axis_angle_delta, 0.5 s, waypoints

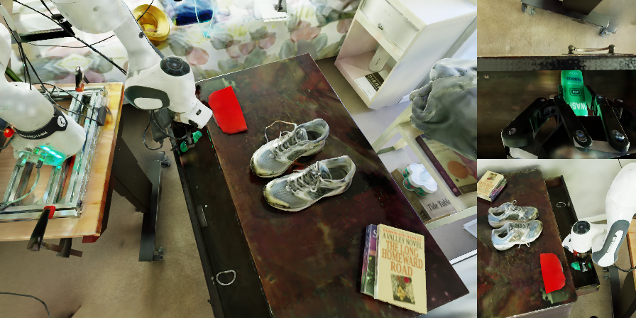R 405 19 -68, -7 -2 -100, -27 96 0, 37. Camera 568 -474 731, 2 46 -89, 100 -4 -1

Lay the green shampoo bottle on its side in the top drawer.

position: 3.2 0.5 -3.1; rotation: 0.35 -0.93 0.04 7.5; gripper: 0.0
